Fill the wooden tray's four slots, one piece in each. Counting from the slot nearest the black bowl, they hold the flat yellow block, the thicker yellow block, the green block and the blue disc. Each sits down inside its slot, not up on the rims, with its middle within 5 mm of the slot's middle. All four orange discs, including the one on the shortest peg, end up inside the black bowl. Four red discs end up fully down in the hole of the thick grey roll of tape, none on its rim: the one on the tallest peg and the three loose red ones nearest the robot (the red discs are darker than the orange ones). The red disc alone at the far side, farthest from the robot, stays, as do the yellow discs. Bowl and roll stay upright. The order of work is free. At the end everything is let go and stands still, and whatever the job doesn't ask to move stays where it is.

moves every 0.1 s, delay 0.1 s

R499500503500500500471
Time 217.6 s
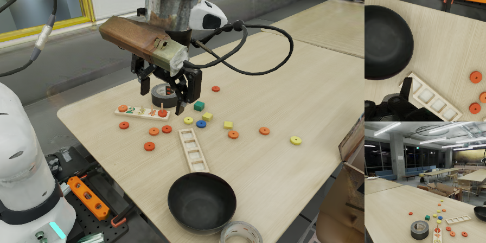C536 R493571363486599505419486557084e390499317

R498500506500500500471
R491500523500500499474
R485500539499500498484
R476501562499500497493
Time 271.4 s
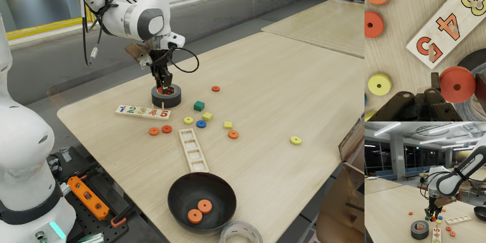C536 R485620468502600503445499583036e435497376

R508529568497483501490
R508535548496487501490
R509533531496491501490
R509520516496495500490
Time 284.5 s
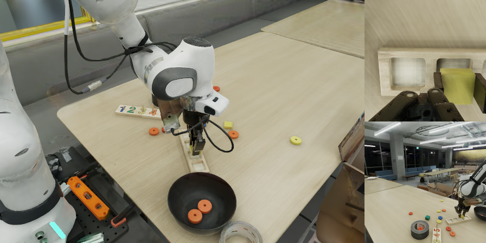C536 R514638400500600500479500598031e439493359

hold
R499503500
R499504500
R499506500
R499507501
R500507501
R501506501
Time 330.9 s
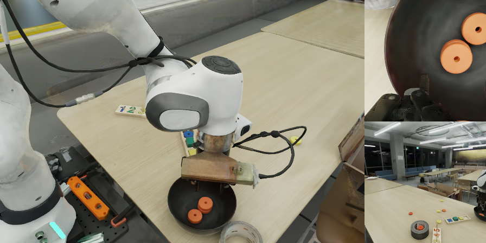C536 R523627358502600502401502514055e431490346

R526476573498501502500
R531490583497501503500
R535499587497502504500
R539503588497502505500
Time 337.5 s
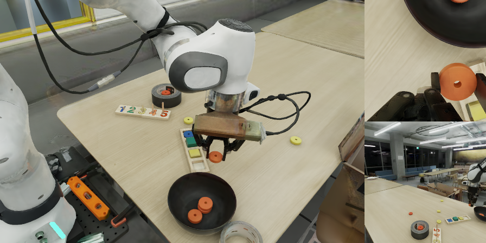C536 R523622365498600501401498516036e430490346

R466535426
R472545436
R483541457
R493535472
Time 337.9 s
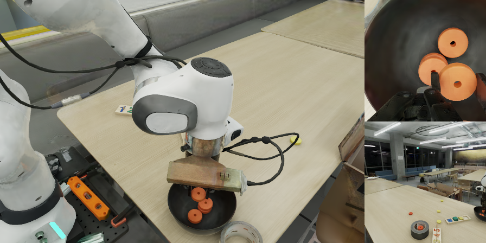C536 R512633348499600502401499516036e427490342

R503521485
R509511492
R512503495
R512499497
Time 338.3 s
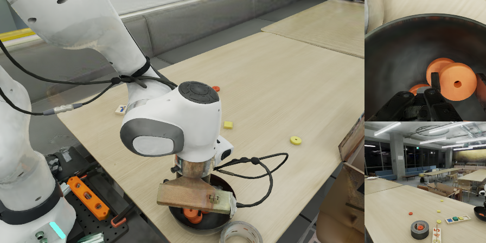C536 R510639345500600501401499515036e430490343

R512498497
R512498497
R511498497
R509499498
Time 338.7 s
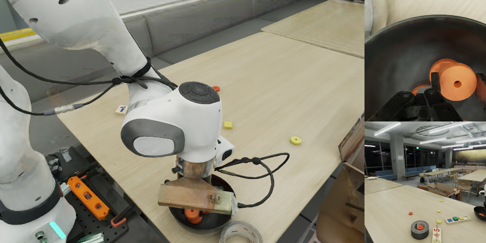C536 R512639345501600501401501515036e431490343

R506500499
R502501501
hold
hold
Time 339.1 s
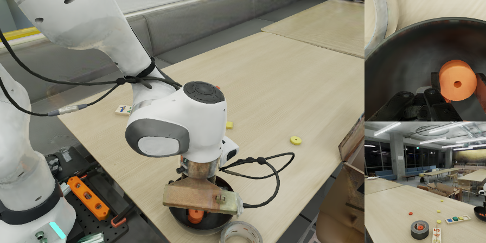C536 R514639345501600500401501515036e432490343

hold
hold
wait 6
R499499500500500501514
R499499500500500501514
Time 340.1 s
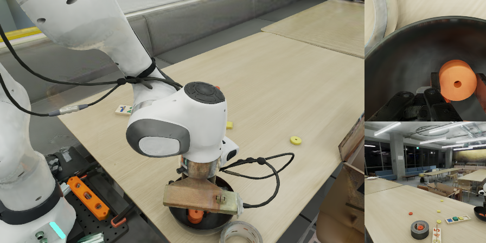C536 R514639345501600500401501514036e433490344

R499499500500500500514
R500499500500500500508
hold
hold
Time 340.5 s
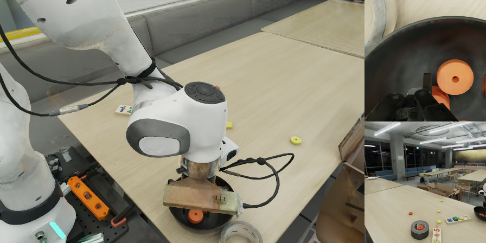C536 R513639345500600500401500514050e432490343

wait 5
R501492503
R502484506
R508469521
R513458536
R520457558
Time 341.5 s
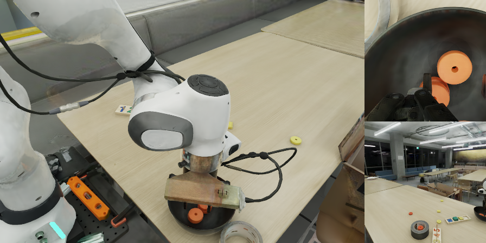C536 R515633349499600501401499515050e429490343

R525462572
R529478581499501500500
R531492584
R533503585
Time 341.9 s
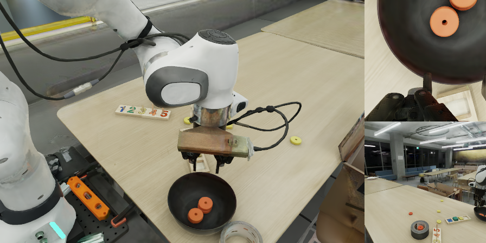C536 R522621372502600502401501514050e427490346

R536510584498502502500
R538513585498503502500
R539514586498503502500
R540514587498503502500
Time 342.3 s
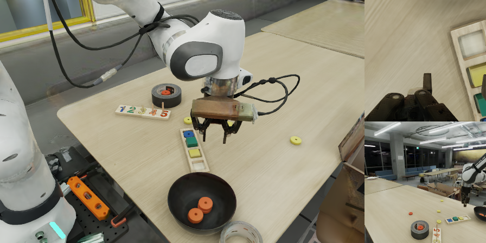C536 R530620397502600502401501515050e437492355

R540514588498502502500
R540517588
R540521588
R537535578499502501500
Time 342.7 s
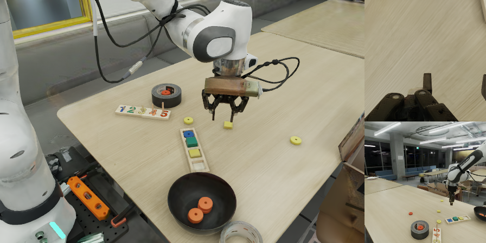C536 R539620423501600501401501516050e448499368

R534547568499503501500
R526551547499503501500
R520548531
R515534518
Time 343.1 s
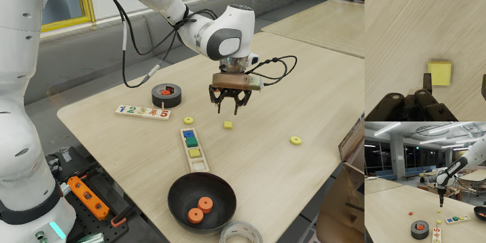C536 R545631439500600499401500517050e457508378

R512521511
R509511508
R506507506
R504507504
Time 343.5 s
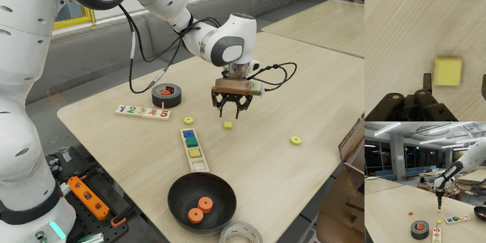C536 R547634440500600499401500517050e461512381

R503509504
R503509503
R503508503
R503505503
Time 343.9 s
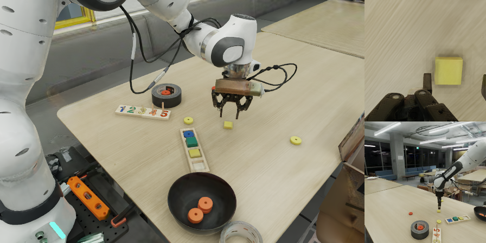C536 R547636441500600499402500518050e461512382

R503502502
hold
R501498500
R500498499
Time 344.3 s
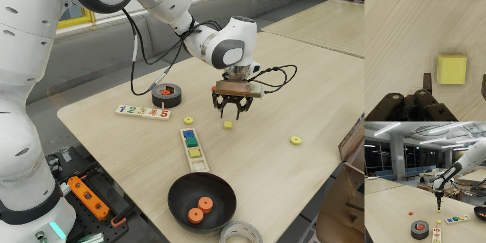C536 R548637441500600500402500519050e462513382

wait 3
R498499499
R499499499
hold
R499499499
R500503500
R502507501
R502515501
R502522501
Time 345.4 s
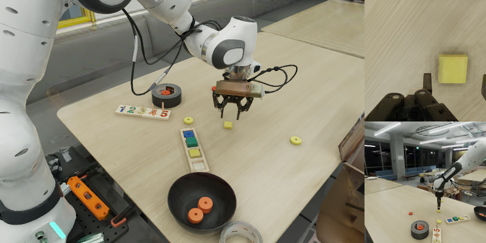C536 R548637442501600500402501519050e463514382

R501525501
R500525500
R499519500
R499513499
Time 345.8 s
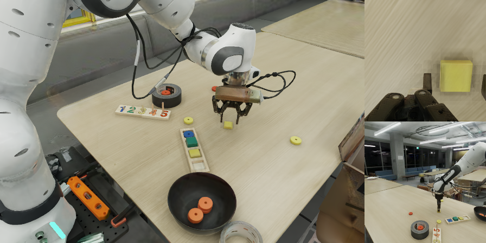C536 R548643441501600500402501519050e464516383

R499508500
R499505500
R499504500
R499504499
R499505499
R499505499
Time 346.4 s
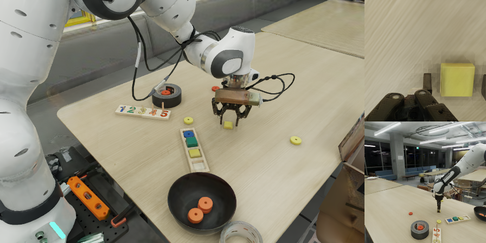C536 R548644441501600500402501519050e464516384

R499504500500499501460
R500502500500499501460
R501500500500499500460
R501499500500499500463
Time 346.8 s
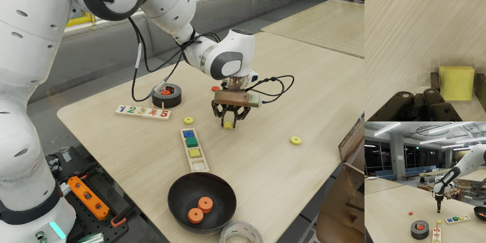C536 R548645441500600500402500519031e465517384

R501499500500499500469
R501499501500499500469
R501499501500499500469
hold
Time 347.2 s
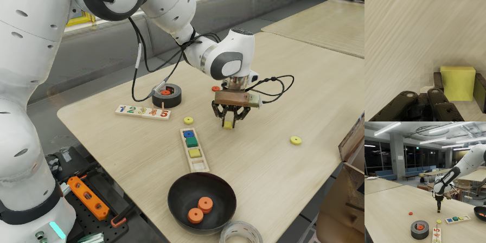C536 R548645441500600500402500518031e465517384

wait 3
R499492497
R496484494
R487469479500496500490
R478454465500493501490
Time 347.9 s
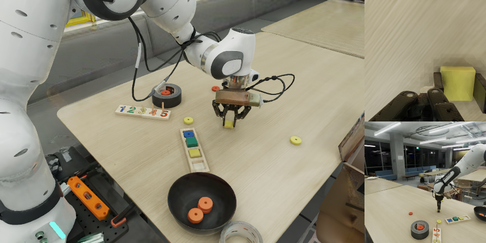C536 R549643441501600501401501517031e463514382

R462451442499490501490
R449452424499488502490
R439466412498486502490
R435479407498484501490
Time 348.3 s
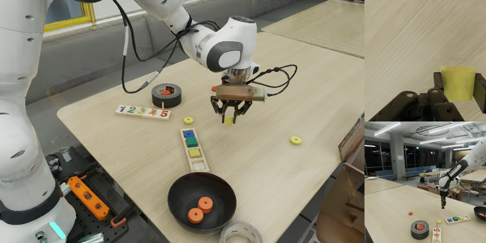C536 R542631426500600502400500506031e455504373

R434491407498484500490
R436499410499483499490
R443512421499485498490
R450522431499487498490
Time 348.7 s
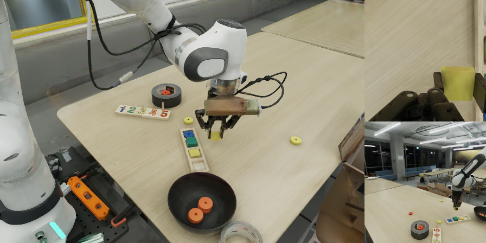C536 R526631399498600501401498489031e444495360

R462526452499491498490
R473526469499493498490
R484517484499496498490
R491509491499497498490
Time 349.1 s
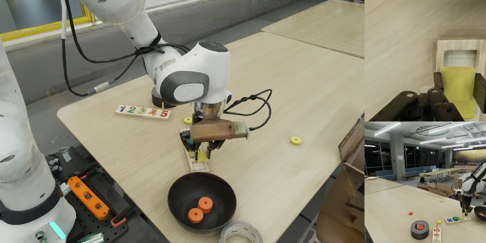C536 R519638390499600501401499483031e440493357

R495504494
R497502495
R497502495
R496502495
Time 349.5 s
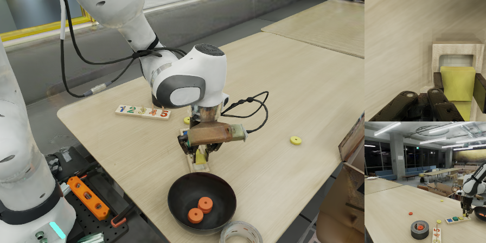C536 R518638390500600501402500482031e440493357

R496501495
R497500497
R498499499
R499498501
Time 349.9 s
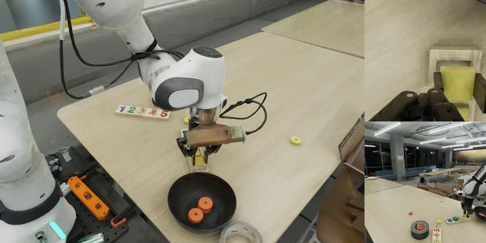C536 R518639388500600500402500481031e440493357

R499497502
R499497502
R499498501
hold
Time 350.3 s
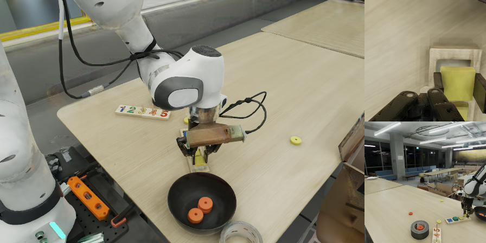C536 R518639389501600500402501481031e440493356

hold
hold
hold
hold
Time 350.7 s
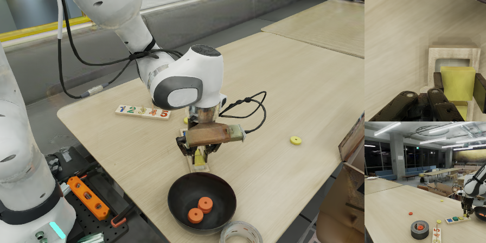C536 R517639389500600500402500481031e440493356

R500503500
R501505500
R501508500
R501510500
R502509500
R503508501
R504507501
R504507501
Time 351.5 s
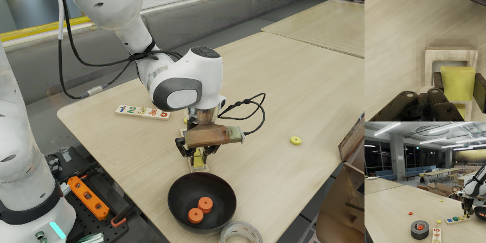C536 R517640388500600500402500481031e440493357

R504506502
R503506501
R503504501
R503502502
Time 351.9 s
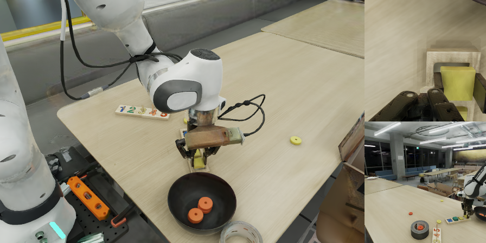C536 R517641388501600499402500481031e441493357

R503501502
R503501502
R502502502
R501503502
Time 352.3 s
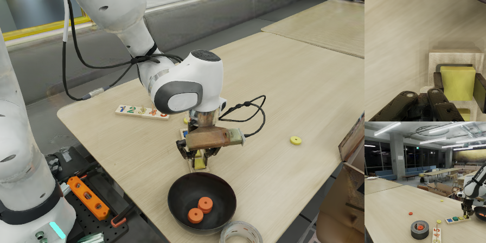C536 R518642388501600499402501482031e442494358

R500503501501500501514
R500502501501500501511
R500501501501499500511
R499501501501499500511
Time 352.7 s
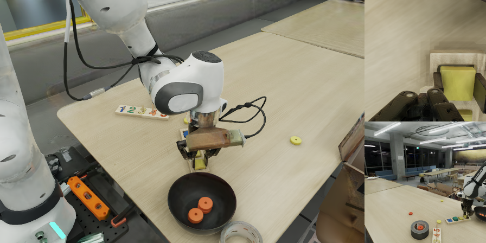C536 R518642388500600500402500482040e443494358

hold
hold
hold
hold
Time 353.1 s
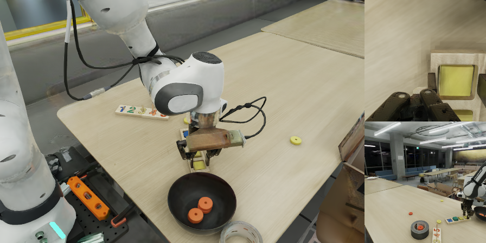C536 R518643389500600500402500482042e443494358

hold
hold
hold
hold
R499491500500502500540
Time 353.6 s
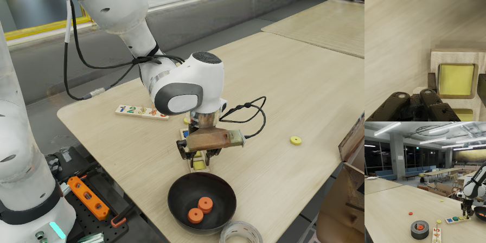C536 R518643389500600500402500481042e442494358

R499482501500504500540
R498461506500514500539
R496442510499524501530
R493430516499536501521
